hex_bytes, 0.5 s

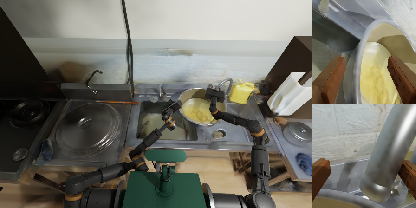R 492 913 932, 35 17 92, 93 0 -36, 55. L 145 924 765, 33 52 79, 74 -66 13, 36. Camera 1381, 0 77 64, 100 1 0

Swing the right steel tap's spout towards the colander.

8317D679F8067FA80241B800800800800800800806
